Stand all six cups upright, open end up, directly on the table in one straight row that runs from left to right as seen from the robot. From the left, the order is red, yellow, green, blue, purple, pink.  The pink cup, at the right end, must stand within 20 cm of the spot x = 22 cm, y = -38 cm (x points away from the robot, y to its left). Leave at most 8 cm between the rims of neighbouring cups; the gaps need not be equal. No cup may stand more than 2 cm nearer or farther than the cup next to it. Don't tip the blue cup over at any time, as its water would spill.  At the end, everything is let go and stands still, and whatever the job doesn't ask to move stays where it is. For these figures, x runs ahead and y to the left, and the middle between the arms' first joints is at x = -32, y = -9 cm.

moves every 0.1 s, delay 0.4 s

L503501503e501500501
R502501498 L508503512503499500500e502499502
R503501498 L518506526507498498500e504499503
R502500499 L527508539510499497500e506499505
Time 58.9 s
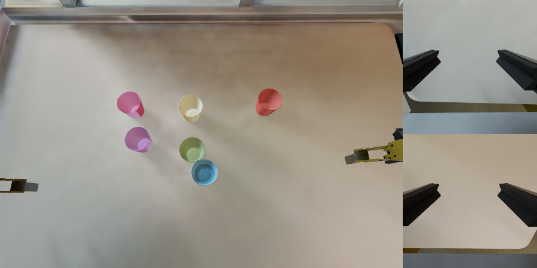C574 R610650268500600499600500501092e645598233 L371650249498600497600502502092e337602224

L534509550513499498500e509498508
R502500499 L539507560516500498500e512497510
L543503568519503498500e513498510
L545498572521505498500e514498510
L549493571522508499500e515498510
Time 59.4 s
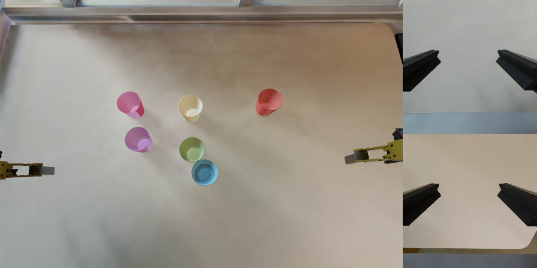C574 R610650268500600499600500501092e645598233 L382652263502599510600497505092e339602226

L552487566523510500500e515497510
L554482557523512500500e515498509
L554480546521513501500e513498508
L551481534518513502500e513498508
L545482524515512502500e511498506
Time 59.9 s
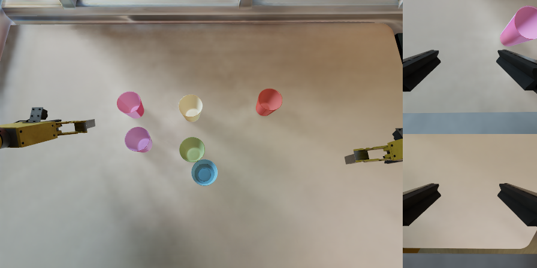C574 R610650268500600499600500501092e645598233 L411649305511585551599491492092e347600231

L534488515511510502500e507499504
L519494507506506502500e504500502
L505500502502502501500e501500500
hold
L496503500
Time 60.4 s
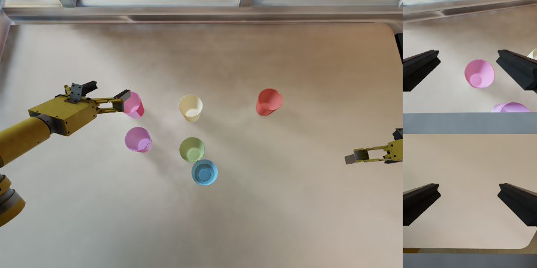C574 R610650268500600499600500501092e645598233 L436639322524566571595497470092e352600235

L496502500
L496502499
L498502499
L498501500
hold
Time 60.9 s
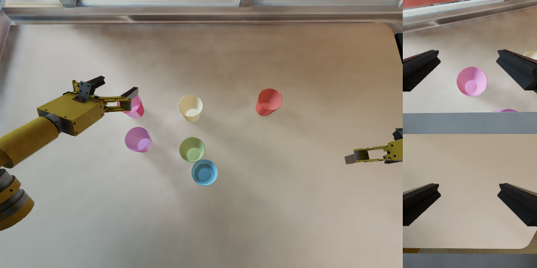C574 R610650268500600499600500501092e645598233 L440637323527564572594499466092e354600235

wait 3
L501506499
L501512498
L501516497
L502516497
L502514496
L502514496
L502515497
L501516497
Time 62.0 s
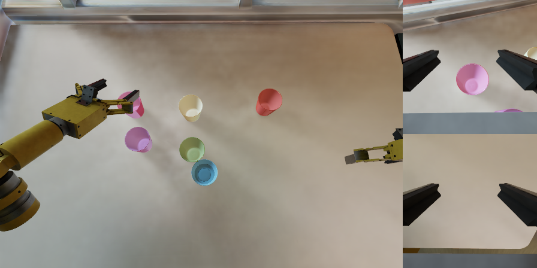C574 R610650268500600499600500501092e645598233 L440642323527563573594499466092e353602234

L501516496
L501514496e504511494
L501515497e504511494
L501516498
L500516499
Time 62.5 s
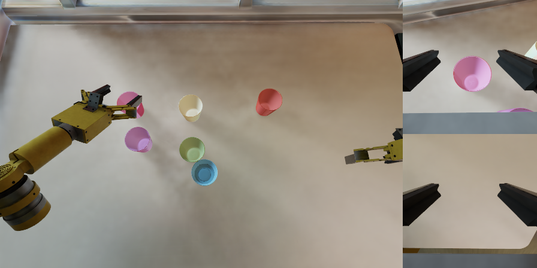C574 R610650268500600499600500501092e645598233 L440648322526563573594499466092e353605231

L500516499
L500514499
L500508499500500501471
L500503499500500501471
L501501500500500500478
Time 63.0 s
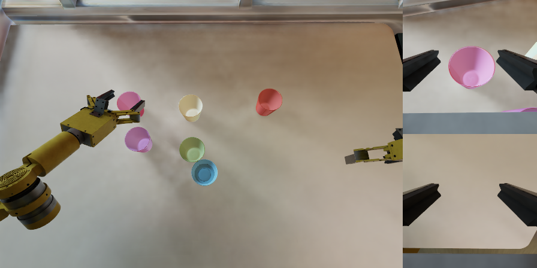C574 R610650268500600499600500501092e645598233 L441655321526563573594499466092e353609229

L500500500500500500491
L500500500500500500491
L500500500500500500491
L500489500
L501479500
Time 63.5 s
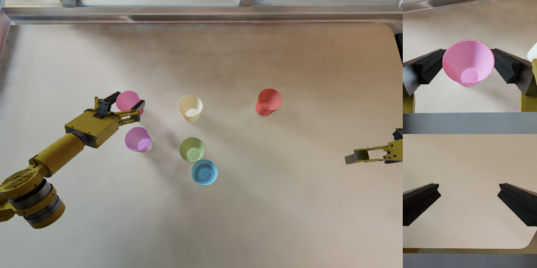C574 R610650268500600499600500501092e645598233 L441658321526563573594500466072e354610228

L516471493
L530468487
L541468483
L542468482
L542468482
L542468482
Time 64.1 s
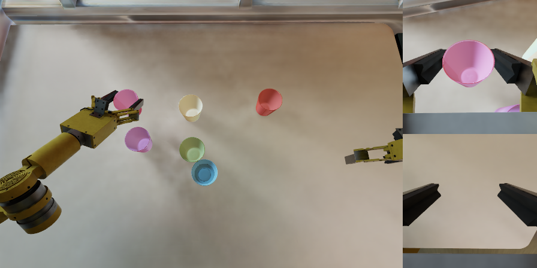C574 R610650268500600499600500501092e645598233 L443651319524564572595501467072e358608231

L542468482e547492510
L542468482e548490508
L542469481
L541469481
L527480488
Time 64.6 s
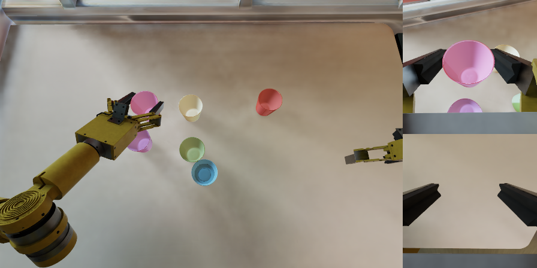C574 R610650268500600499600500501092e645598233 L462636309525564572595501467072e377604239

L511491496
hold
hold
hold
L505501499e502499500
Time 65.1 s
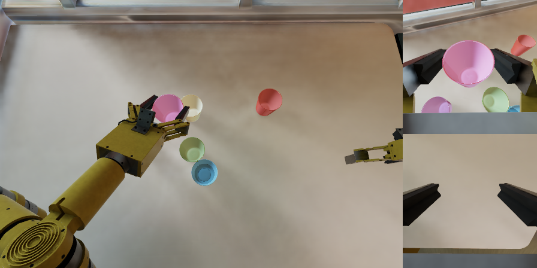C574 R610650268500600499600500501092e645598233 L479624301527564572594500466072e397598241

L519505496500504500490e506498500
L538510491500509500490e509496500
L554515485500513501490e515493500
L564519479500515501490e520491500
L571522474500516501490e524490499
L574526469500518501490e526488497
L574527465500519501490e527488496
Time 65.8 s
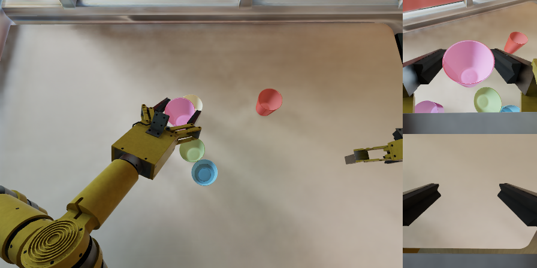C574 R610650268500600499600500501092e645598233 L489627299532564570591500458072e400597241

L568528465500518501490e527487495
L563527464500517500490e527487494
L555524467500515500490e525488494
L547520471500514500490e523489493
L540516475501512499490e520490493
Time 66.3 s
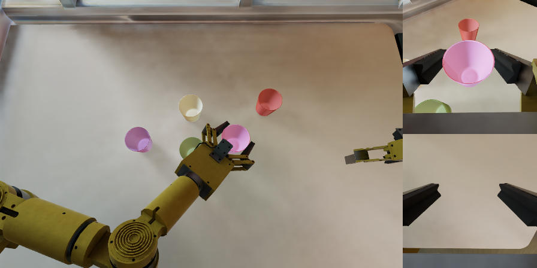C574 R610650268500600499600500501092e645598233 L527640283552565555573500432072e411592240

L531512481501509499490e517492494
L522509486501507500490e513494495
L513504492501504500490e508496497
L505501497e503499499
hold
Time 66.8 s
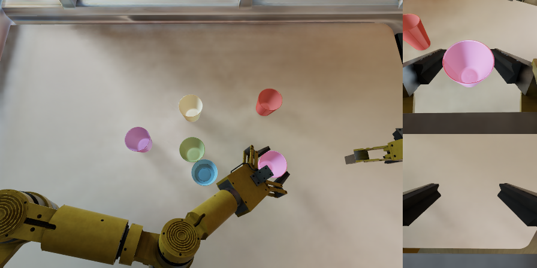C574 R610650268500600499600500501092e645598233 L552652267565564540553499415072e422586237

hold
hold
hold
L499506499
L499512500
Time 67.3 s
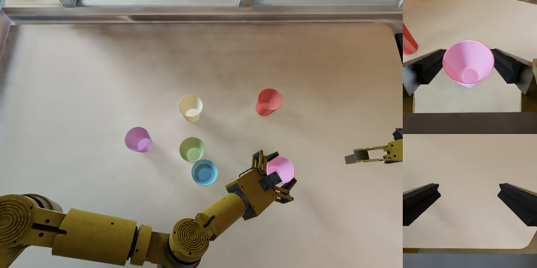C574 R610650268500600499600500501092e645598233 L557654264567564537549500413072e426585236

L499514499
L499510499
L499507499
L500504500500501500519
L500501500500501500519
L499501500500500500516
hold
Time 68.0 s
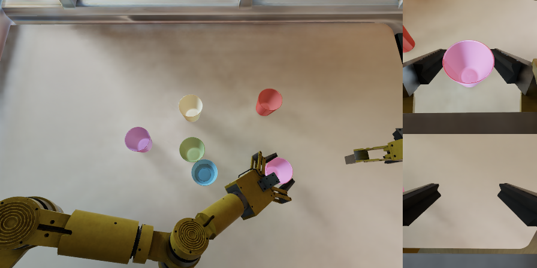C574 R610650268500600499600500501092e645598233 L557657264567564537548500412072e426587235

hold
hold
hold
L500489500
L500478501
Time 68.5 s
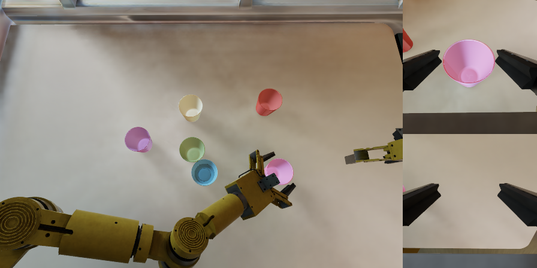C574 R610650268500600499600500501092e645598233 L558658263568564537548500412089e425587235

L490465503
L479458506
L469458510
L464462511
L460466512
L459467513
L475480510
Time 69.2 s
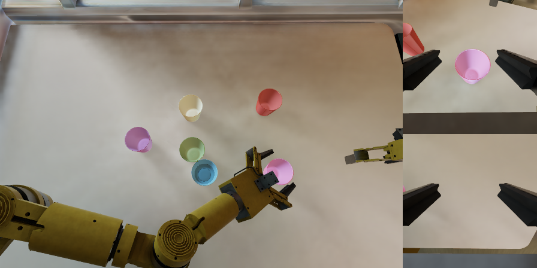C574 R610650268500600499600500501092e645598233 L550643264568564536547499412089e418579241

L492492506
hold
hold
hold
L490503506498498501500e494502501
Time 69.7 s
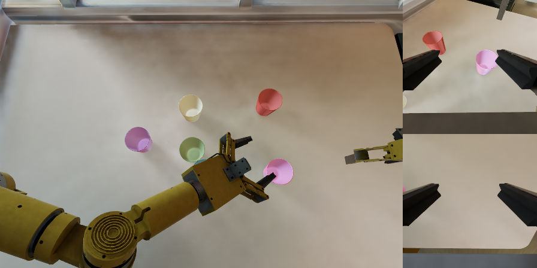C574 R610650268500600499600500501092e645598233 L535631268568564537548499412089e404572248

L462510521495492503500e477507504
L426519536492485505500e456514505
L394528542490480508500e438520503
L372533539489478510500e427522497
L365532527489479511500e424520491
L371528515491482511500e430517485
L395521505493486509500e443512484
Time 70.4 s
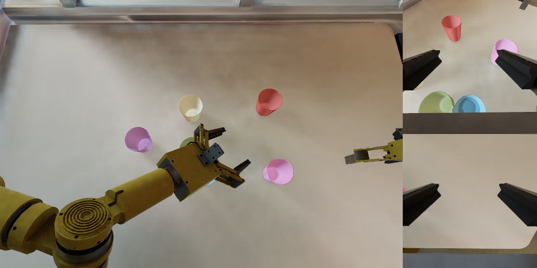C574 R610650268500600499600500501092e645598233 L508638281555573542563496423089e389576249

L433513500495491506500e465507488
L472505500498496502500e486502495
L494501500
hold
hold
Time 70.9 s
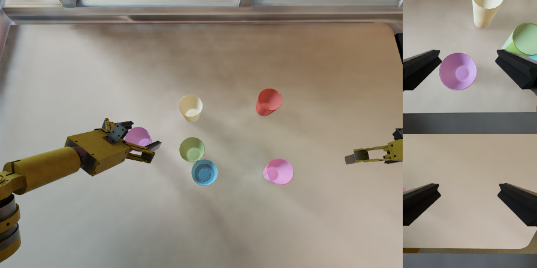C574 R610650268500600499600500501092e645598233 L455650288530585542582500443089e362583245

hold
L500506500
L500512500
L499515500
L499516499
L499516499e502516495
